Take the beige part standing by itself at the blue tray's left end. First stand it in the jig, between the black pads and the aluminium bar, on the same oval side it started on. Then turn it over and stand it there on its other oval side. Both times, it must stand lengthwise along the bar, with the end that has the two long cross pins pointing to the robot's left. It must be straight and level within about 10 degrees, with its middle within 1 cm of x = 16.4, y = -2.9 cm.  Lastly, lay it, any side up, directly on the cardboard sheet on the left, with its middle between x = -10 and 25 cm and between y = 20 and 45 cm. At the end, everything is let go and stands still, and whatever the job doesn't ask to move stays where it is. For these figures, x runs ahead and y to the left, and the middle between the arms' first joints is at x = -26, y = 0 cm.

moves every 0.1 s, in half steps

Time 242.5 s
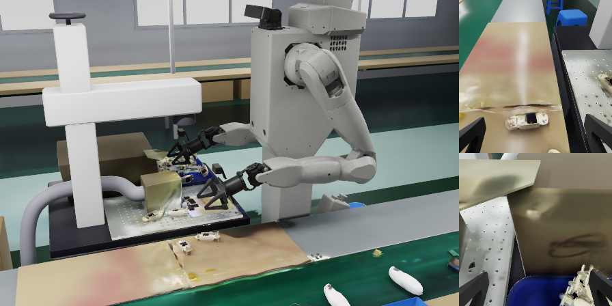C519 R431682748413540471467498595089e582665796 L471678633412536470468501595089e620666689

R516502502512490496460
R535504502523482489460
R543504505530476487468
R546508508532476488489
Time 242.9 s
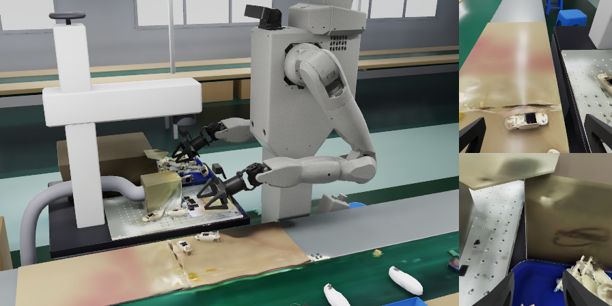C519 R437682749420550468456487589043e581664806 L471678633412536470468501595089e620666689

R545510505531476490500
R544510507529476489500
R545510505530476487500
R544510507530476487500
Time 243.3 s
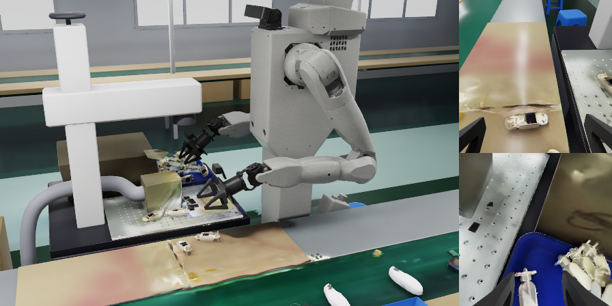C519 R445684749430564467441474576042e576659823 L471678633412536470468501595089e620666689

R540518508529476489500
R534526512527478490500
R520520509517488493500
R506520508507496498500
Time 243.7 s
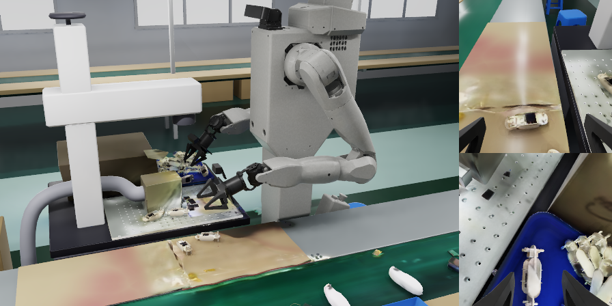C519 R450687751438572470431467564042e569655835 L471678633412536470468501595089e620666689

R499524504
R499528504e514506486
R499522504e514506484
R502518501
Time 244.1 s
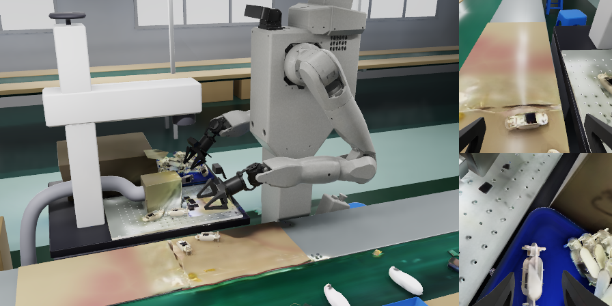C519 R450691751438572470430467564042e570655833 L471678633412536470468501595089e620666689

R499518504
R498518506
R499518504
R499512502
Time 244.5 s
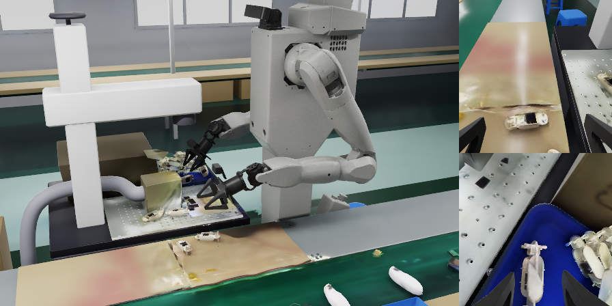C519 R449694752438572470430467564042e571656833 L471678633412536470468501595089e620666689

R500506500e512506485
Re511504487
hold
R503502499
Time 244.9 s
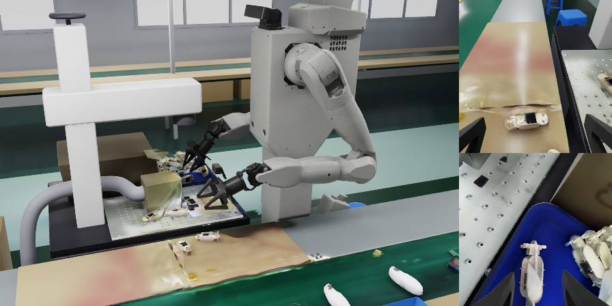C519 R449694752438572470431467564042e572656831 L471678633412536470468501595089e620666689

hold
hold
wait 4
R497520503500502500500
R495534507500504500500
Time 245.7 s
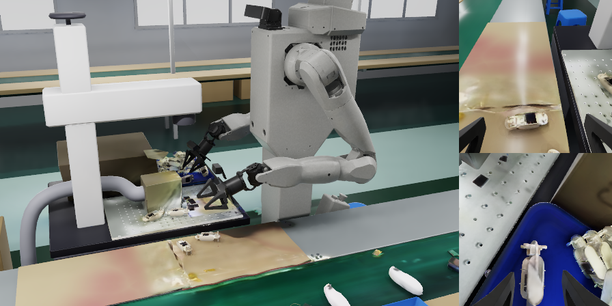C519 R449697753437572470431467565042e572656831 L471678633412536470468501595089e620666689

R497540509501506498500
R496530505
R497522503
R495518502500502500500e509508480
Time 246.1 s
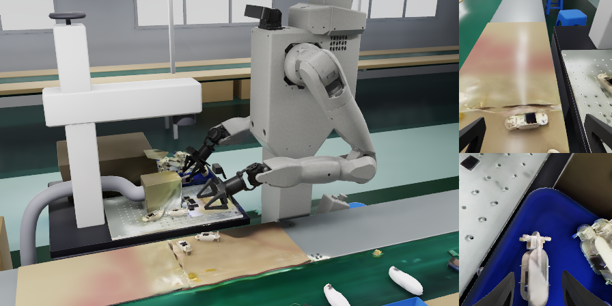C519 R448703755437572472432467566042e574657828 L471678633412536470468501595089e620666689

R495516502e510508478
R496514499
R496512499
R493512502
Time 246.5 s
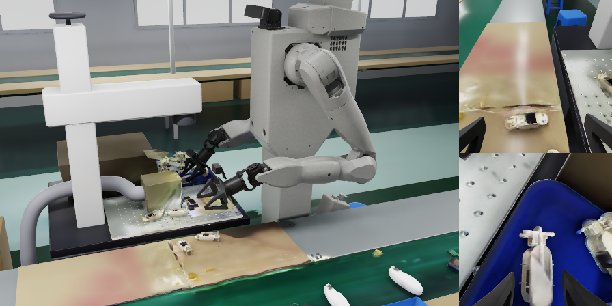C519 R448706755437573472433467567042e575658826 L471678633412536470468501595089e620666689

R493508502
R494502500
R496498499e501504490
R496496499e501504490
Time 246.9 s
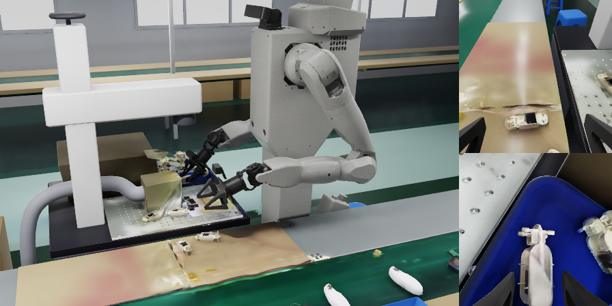C519 R448707756437573473433467567042e575658825 L471678633412536470468501595089e620666689

R497498497
hold
hold
hold
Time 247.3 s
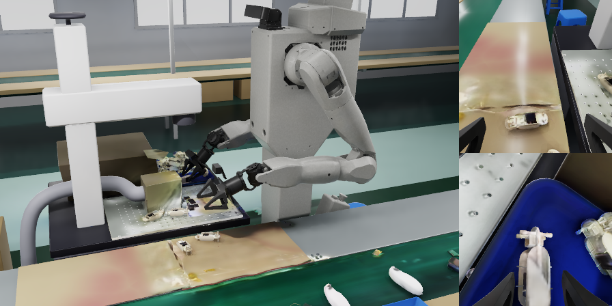C519 R447707755437572473433467567042e575658825 L471678633412536470468501595089e620666689

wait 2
R500500500500500500495
R500500500500500500495
R500500500500500500492
R500500500500500500492
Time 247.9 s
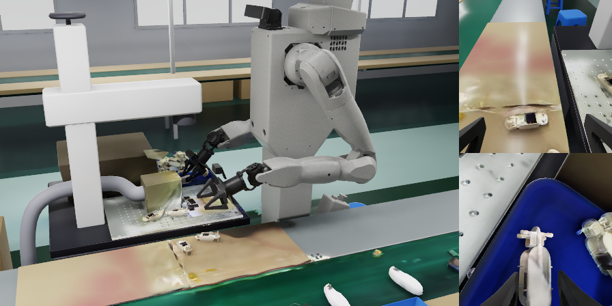C519 R447707755437573472433467567033e575659825 L471678633412536470468501595089e620666689

R500500500500500500492
R500500500500500500492
R500500500500500500492
R500500500500500500492
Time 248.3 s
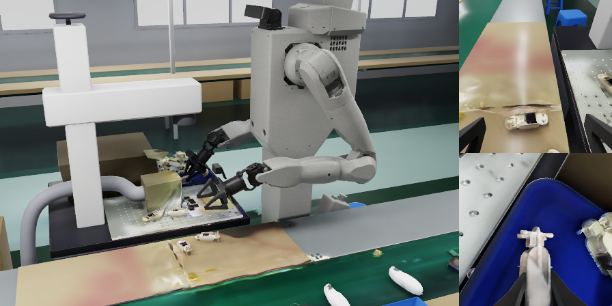C519 R447707755437572472433467567021e575659825 L471678633412536470468501595089e620666689

R500500500500500500492
R500500500500500500492
R500500500500500500495
R500500500500500500495
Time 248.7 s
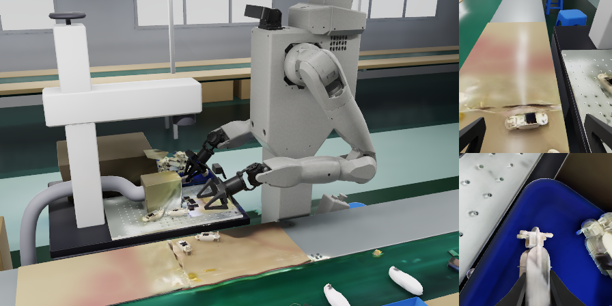C519 R447707755437572473433467567020e575659825 L471678633412536470468501595089e620666689

R500500500500500500506
hold
hold
hold
R503468492500494500500
